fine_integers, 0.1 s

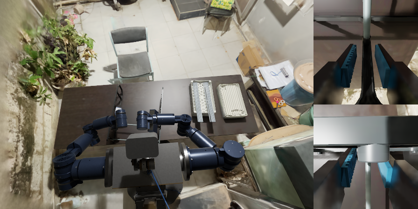R 273 -76 122, -5 -35 -94, -99 16 -1, 24. L 329 285 121, 5 40 -92, -99 15 1, 23. Camera 1 -48 1277, 37 -2 -93, -8 -100 -1
27345,-7650,12154,18488,-21729,3421,2425,32861,28511,12111,-18248,21337,3912,2325

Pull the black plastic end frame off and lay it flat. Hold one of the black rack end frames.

27366,-7763,11917,18373,-21577,3493,2278,32765,28574,11917,-18158,21250,3926,2188
